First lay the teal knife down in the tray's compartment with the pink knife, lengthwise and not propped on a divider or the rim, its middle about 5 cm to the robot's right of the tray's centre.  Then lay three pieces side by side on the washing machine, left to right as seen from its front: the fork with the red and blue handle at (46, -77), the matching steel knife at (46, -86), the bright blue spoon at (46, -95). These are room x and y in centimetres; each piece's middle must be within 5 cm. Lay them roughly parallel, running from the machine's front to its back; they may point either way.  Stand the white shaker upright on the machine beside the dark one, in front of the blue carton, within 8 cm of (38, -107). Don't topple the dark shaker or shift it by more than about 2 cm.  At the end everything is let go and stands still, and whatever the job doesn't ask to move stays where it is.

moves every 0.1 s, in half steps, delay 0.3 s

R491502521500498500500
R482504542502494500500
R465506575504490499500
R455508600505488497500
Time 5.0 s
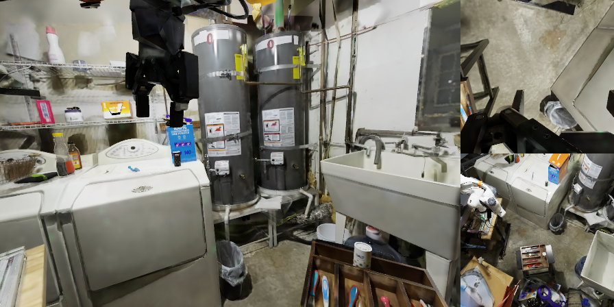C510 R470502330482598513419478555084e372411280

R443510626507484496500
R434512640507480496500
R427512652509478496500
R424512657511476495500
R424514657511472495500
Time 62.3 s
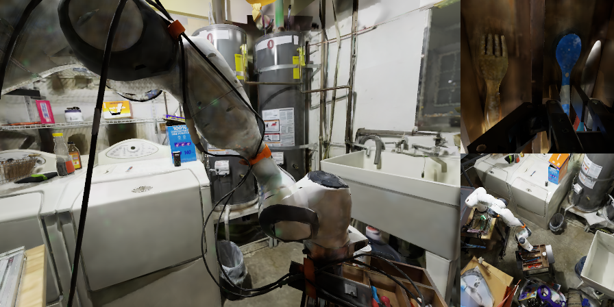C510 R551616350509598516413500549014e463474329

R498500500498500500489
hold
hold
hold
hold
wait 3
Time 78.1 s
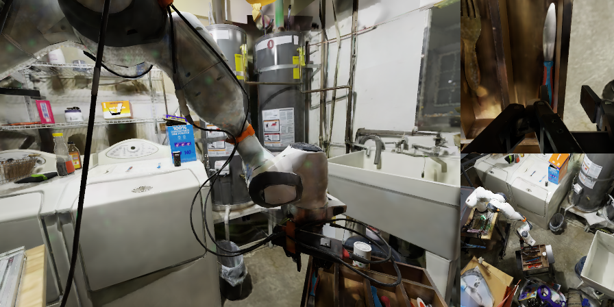C510 R547603361508599513414501551036e458462334

R501504506
R501502504
hold
hold
hold
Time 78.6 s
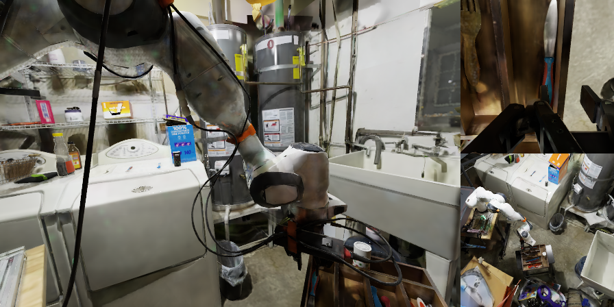C510 R547603362509599514413500549036e458462333

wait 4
R500508500
R500516498
R500526498
R502534500
R502536500
R504538501
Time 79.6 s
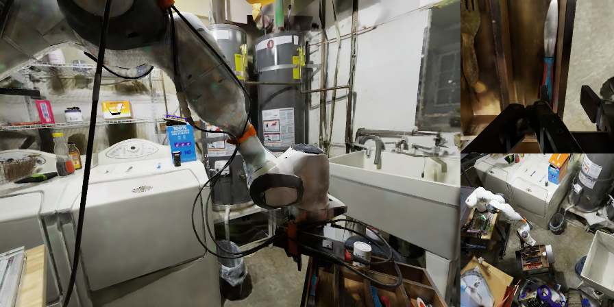C510 R547604362509598515413500549036e458463333

R504532501
R506526500
R499518504
R492510508
R486506512
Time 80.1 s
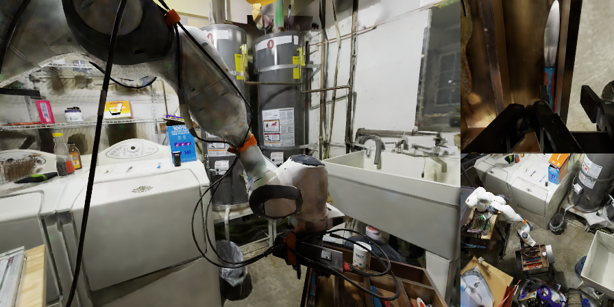C510 R547610362509599515413500549036e460467333

R481504513
R478504512
R473504509
R476506504
R480506501
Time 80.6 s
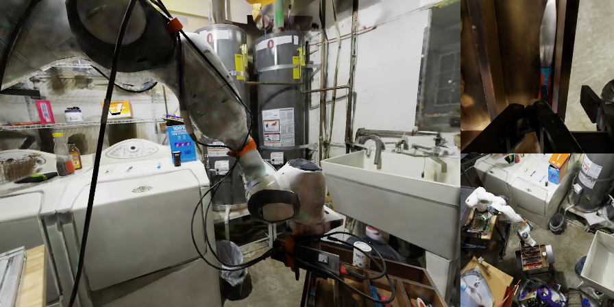C510 R546612364509598516413500549036e460469333

R485508498
R487510497
R487512497
R489514499
R489514499
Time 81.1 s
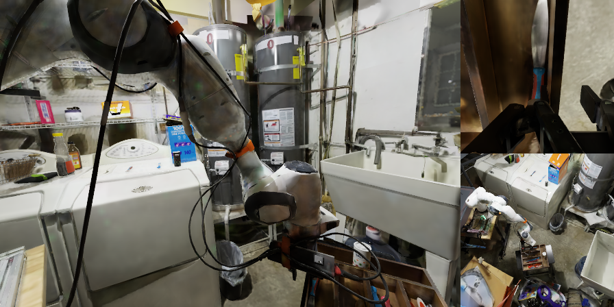C510 R545613365509598516413500549036e460469334

R492514500
R494516500
R496516499
R496514501
R496510501
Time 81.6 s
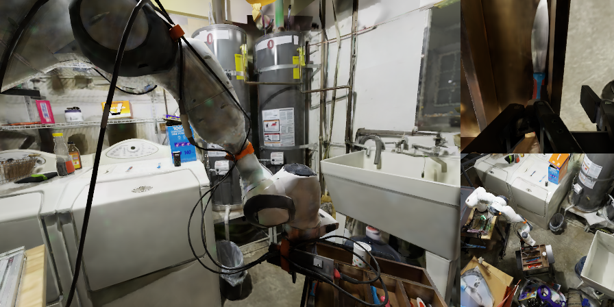C510 R544615364509598515413501549036e460470334

R496508501
R496508501
R496508501
R496508501
R496508501
R496508501
R496508501
R496508501
R496508501
R496508501
R496508501
R501508498
R507508494
R512508491
R515508486
R516510482
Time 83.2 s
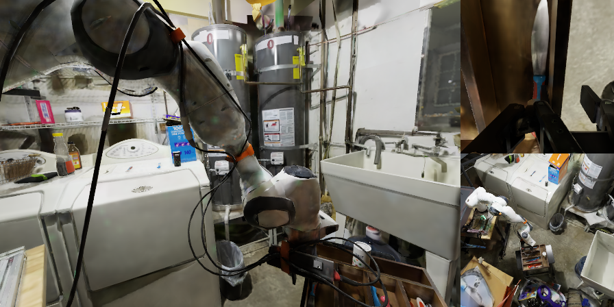C510 R544616364509598515413501549036e460471334

R517510477
R513510478
R507510480
R498500482
R490490484
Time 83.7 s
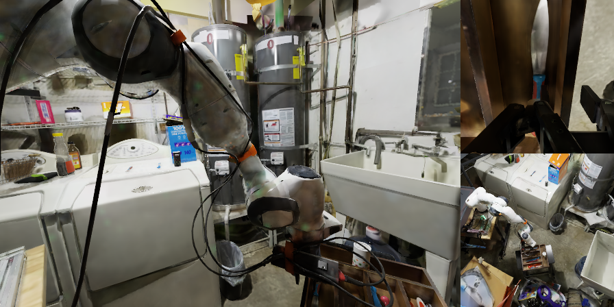C510 R547616364510598516413501549036e461473333

R488472484
R486454485
R486434485
R486418485
R490408484
R493404481497500505500
R506420474495500505487
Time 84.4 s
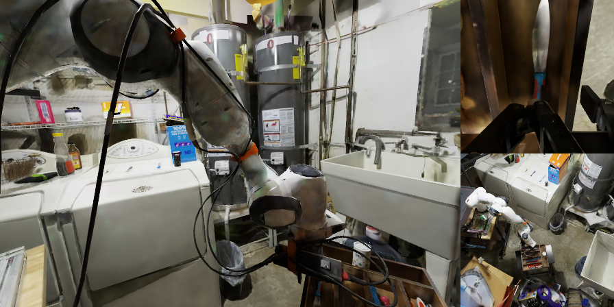C510 R548614364510598516413501549036e461472333

R517438467495502505487
R522462464495502503489
R527480467
R519494477
R514506482
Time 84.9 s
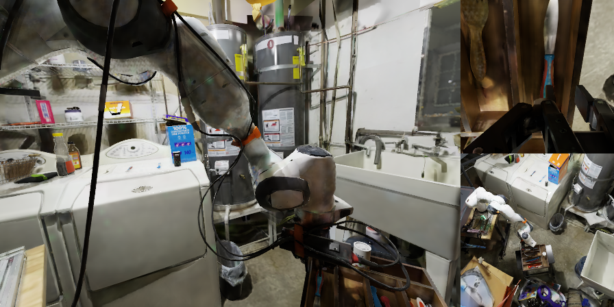C510 R552604362510598517413500549024e460466332

R509506485
R505500488
R505492488
R505486488
R505484488
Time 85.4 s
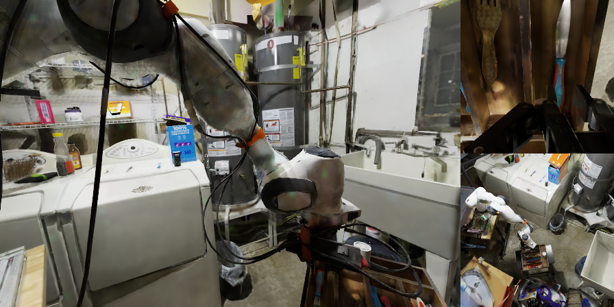C510 R554605360509598516413500550023e460467331

R505484488
R503486489
R500488492
R497490495
R496490499
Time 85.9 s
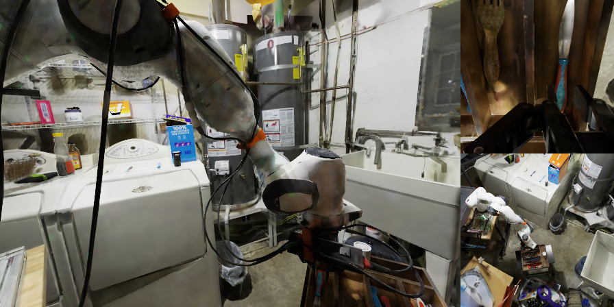C510 R555605359510598516413501549023e461468331

R494492500
R494494500
R494498500
R493500498
R493500498
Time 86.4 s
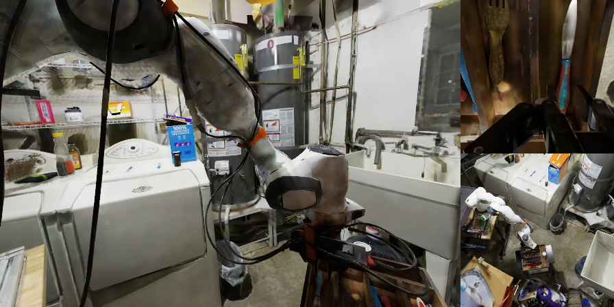C510 R556604359509598515413500550023e461468331

R494500500
hold
hold
hold
hold
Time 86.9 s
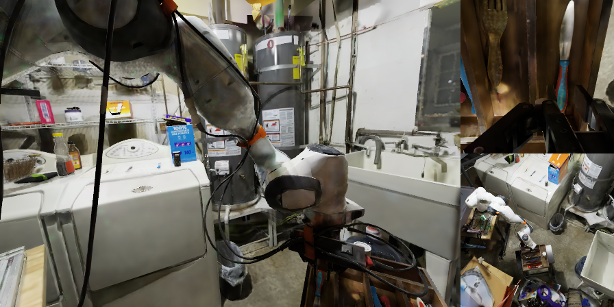C510 R555604358508599515413500550023e460467331

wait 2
R503508503
R503516505
R501524506
R504534507
R504540507
R506544507
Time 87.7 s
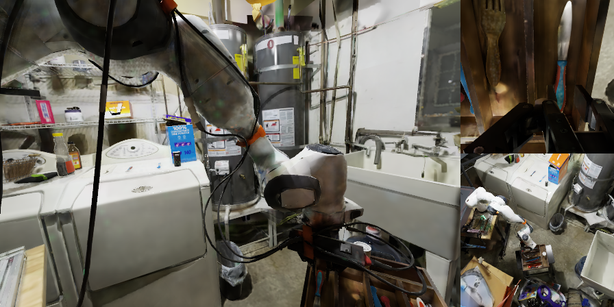C510 R554604359508599515413500550023e460467331

R510542508
R512538507
R516534508
R516530508
R515532509
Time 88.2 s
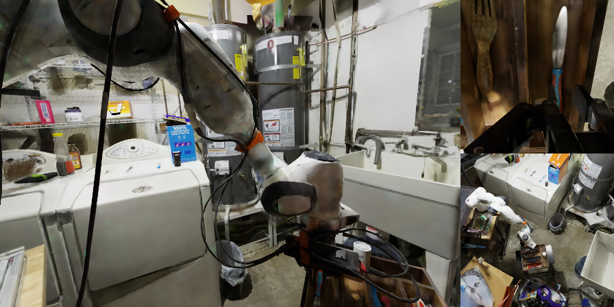C510 R552608359507599514413499550023e461469331

R513534509
R513538509
R513538509
R511538510
R511538510
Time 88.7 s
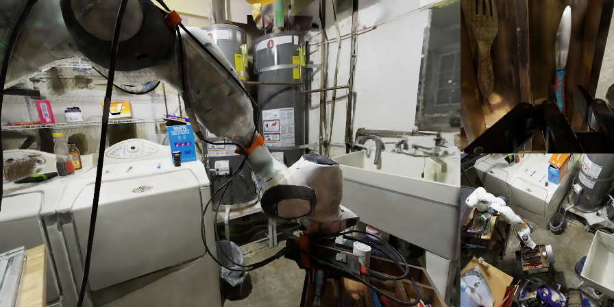C510 R553609359508599514413500550023e461470331

R511536510
R513534509
R513534511
R513532511
R513530511
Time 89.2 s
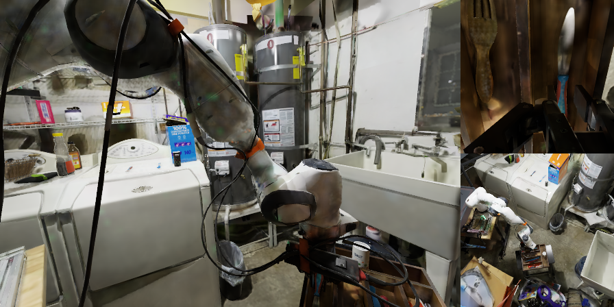C510 R552612358508599514413500550023e461472332

R513526511
R513522511
R513520509
R513518509
R513518509
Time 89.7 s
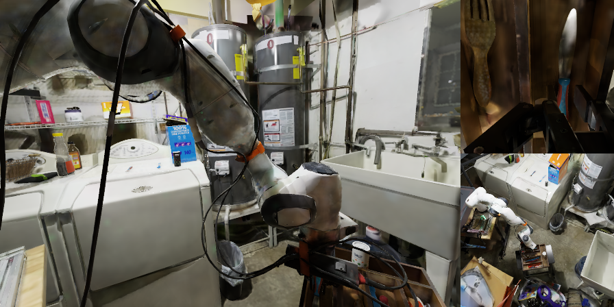C510 R552614358508599513413500549023e462474332

R512514505
R509508502
R504502499
hold
hold
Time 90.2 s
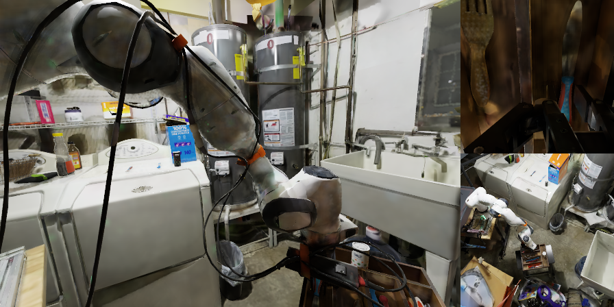C510 R554616360509599514413501550023e462477332

hold
hold
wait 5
R498498499500498502477
R498498499500498502477
R498498499500498502480
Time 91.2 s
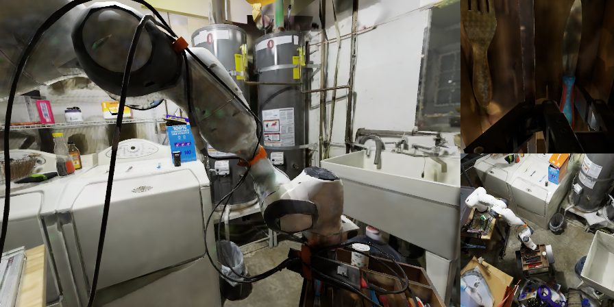C510 R554617360509598515413500550023e462478331

R498498499500498502487
R498498499500498502487
R498498499500498502487
hold
hold
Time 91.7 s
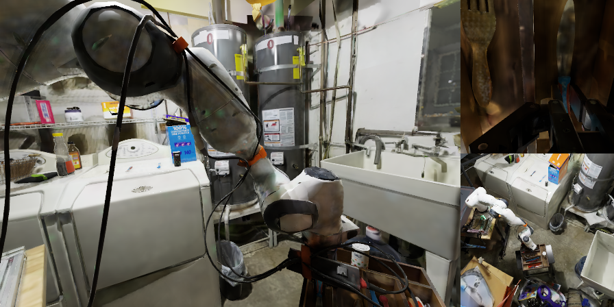C510 R554617360509598515413500550013e462478331

hold
hold
hold
hold
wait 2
R499488496
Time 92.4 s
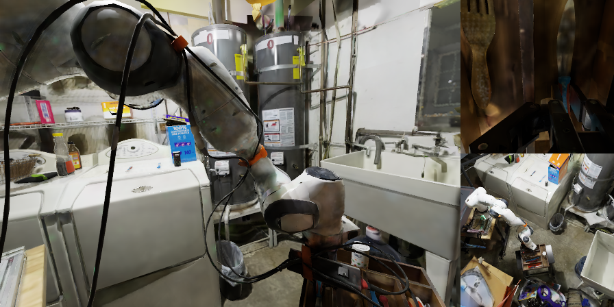C510 R554617360508599515413499549013e462477331

R498478492
R498458490
R496442491
R487422497
R480410501
R463406507
R450410513
R444424516
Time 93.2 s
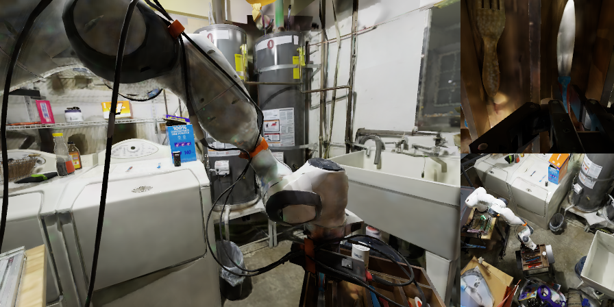C510 R555610359508598516413500549013e462472330

R442438516
R456460507
R469476499496504499490
R482488492495506497490
R492494492497506497490
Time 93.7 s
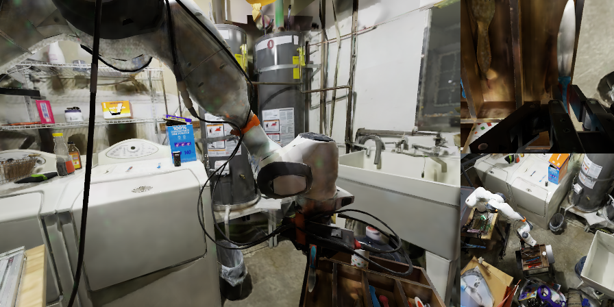C510 R550596363507598517412498547013e458460331

R496496493497506497490
R500494494497506495490
R501494496497506497490
R501494498497504497490
R501496498
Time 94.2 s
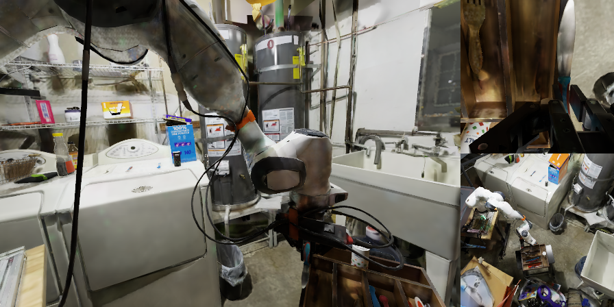C510 R547595363506598516412498547013e456456331

hold
hold
hold
hold
hold
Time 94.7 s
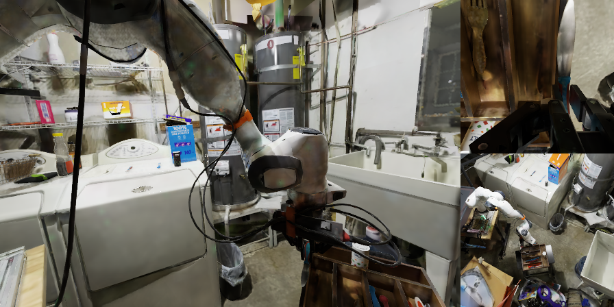C510 R547594362509599515413500549013e455455332

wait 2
R483492515
R466482527502498500490
R440466548502496500490
R417452562504494501490
R392436578506492500490
R375426587506490500490
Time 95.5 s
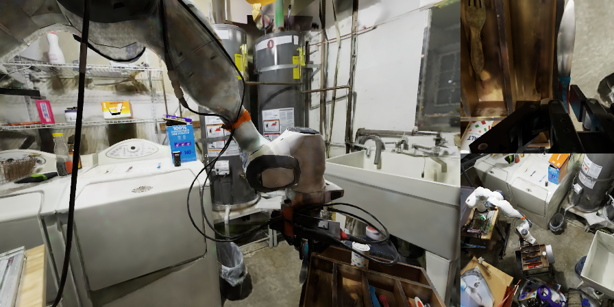C510 R545594364509599515413501549013e454453333

R362418590506488500490
R353414590508488500490
R351414591508488500490
R352414586508486500490
R354416586508486500490
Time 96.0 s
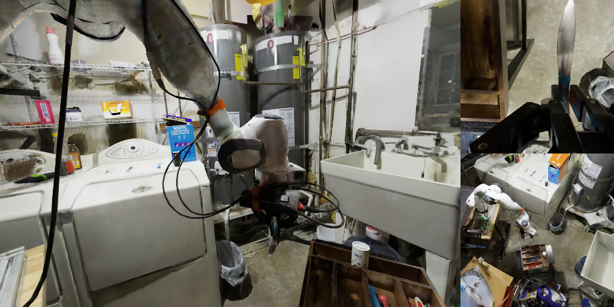C510 R527584379508598517409500543013e445442336

R357418587508486500490
R359420589508484500490
R360422591510484500490
R362424590510484500490
R362426590510484500490
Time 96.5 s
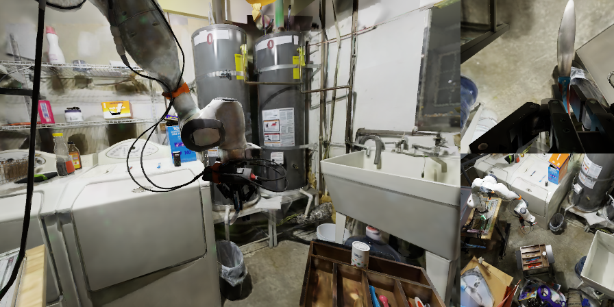C510 R501570398506597522406498533013e430428337

R364428592510484498490
R365428594510482498490
R365430595510482498490
R366432597510482500490
R367436597510482500490
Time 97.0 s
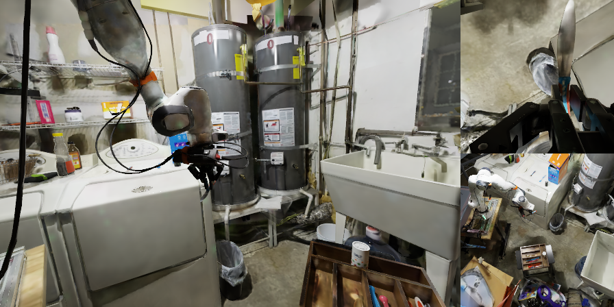C510 R474558416503596528402497522013e416419336

R368440599510482498490
R368444599510482498490
R368446601510480498490
R369448605510480498490
R371450610510480498490
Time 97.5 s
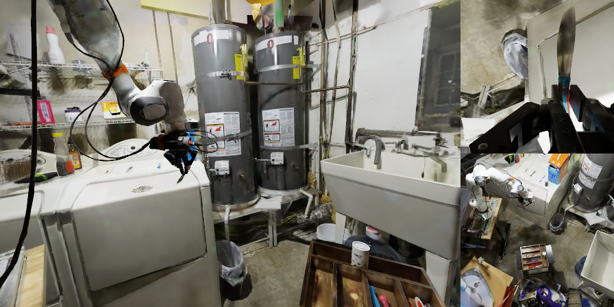C510 R448547435499594534401496509013e405415336

R375454618510482498490
R374456622508482498490
R376464630508482500490
R377472636508482500490
R381480643506482500490
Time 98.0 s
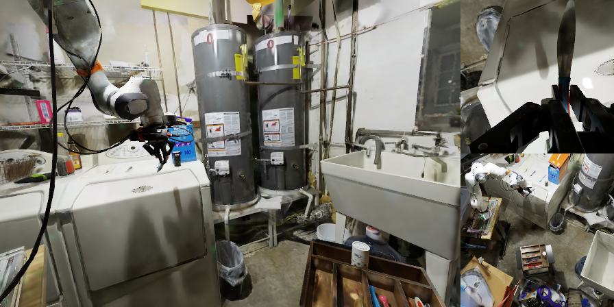C510 R421539452496592538400497496013e398415337

R384486648506482500490
R391492657504484501490
R396498662504484501490
R407506672502486501490
R415512680502486500490
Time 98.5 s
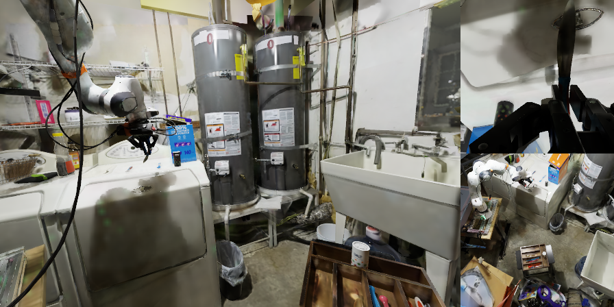C510 R396532473492590543401499485013e394419345

R423520688504486499490
R431528694504488499490
R438548691504490499490
R447566684501492498490
R463588651501494498490
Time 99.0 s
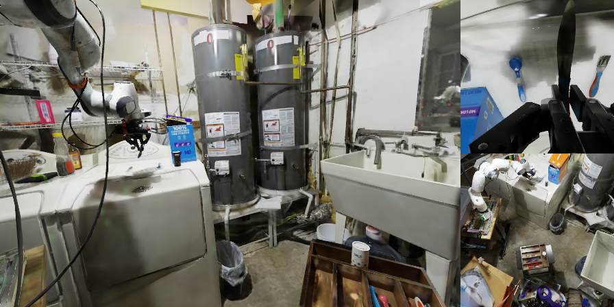C510 R376530498487588545403499475013e390431362

R477602623
R493600588
R505592563
R511576543
R514560532
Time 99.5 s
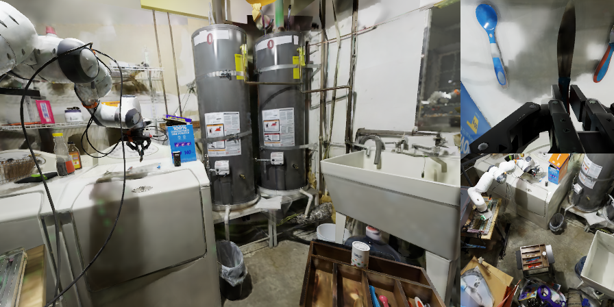C510 R365542521485588545405499470013e386456378

R515546525
R514540521
R515534517
R514536513
R513530511
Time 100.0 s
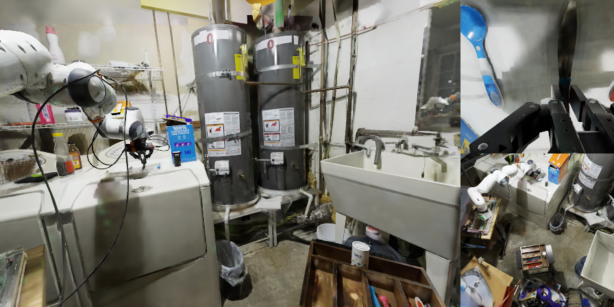C510 R364554526485588546405499470013e385469383

R513526511
R513522511501500498518
R515520511501500498518
R515518509501500498518
R515516511501500498511
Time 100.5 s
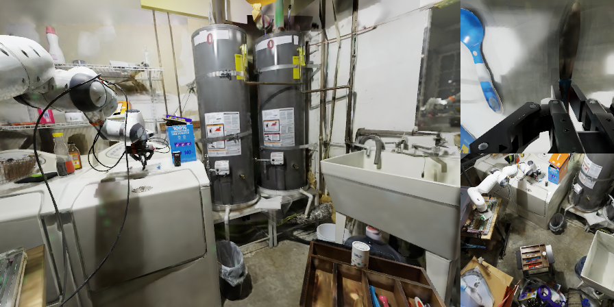C510 R364556527484588546405499470013e384472384

R513510511
R509504510
R506500507
R503498503
hold
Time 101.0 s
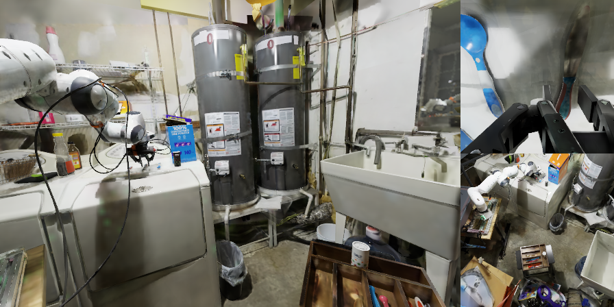C510 R365559527485588546404499470031e384474384

hold
R499500496
R499500494
R499500494
R499500494
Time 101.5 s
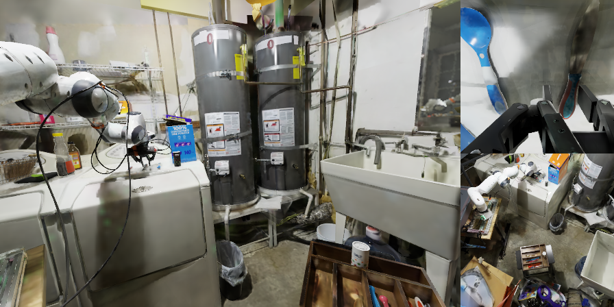C510 R366559529486587547404500471031e384476384

R499500494
R499500496
R499498496
hold
hold
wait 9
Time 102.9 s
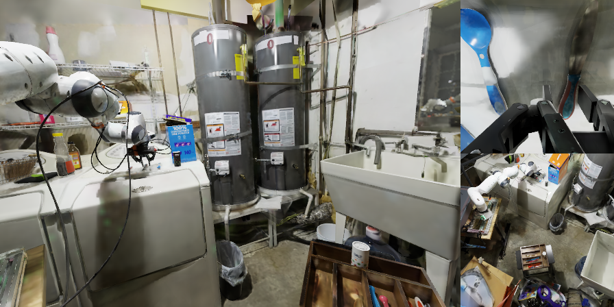C510 R366559528486587546405500470031e384476384

hold
hold
hold
hold
hold
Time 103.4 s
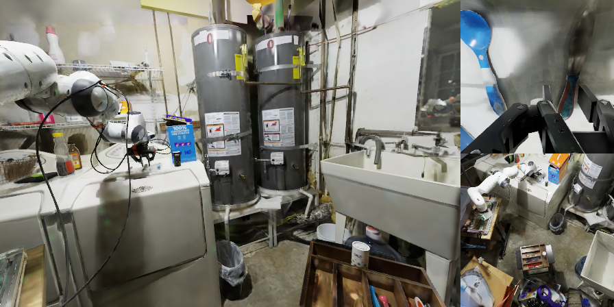C510 R366559528486588546405500470031e384475384

R502484500
R503466495
R505438488
R509414479
R524404447500504500500
R540404414500506500500
R559428374500512500500
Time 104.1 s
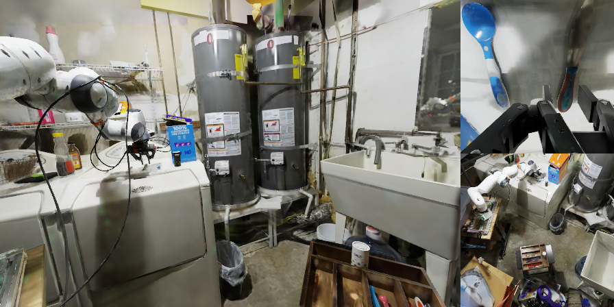C510 R366554528486587547405500470031e385471383

R574450341500516500500
R583480312496520501500
R586518283490522500500
R591554271486524501500
R600568271488524501500
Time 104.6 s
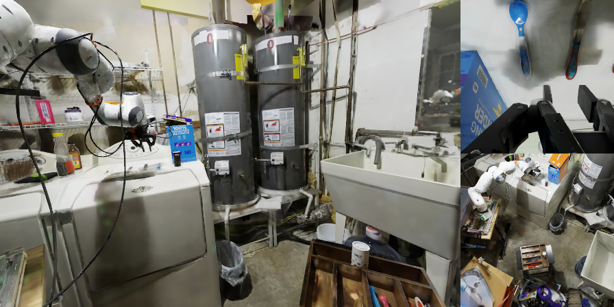C510 R376533519489584553403503474031e389448374

R613558291492526502500
R623524325500528502500
R631496356506528500500
R634484376508528500500
R637484390510528500500
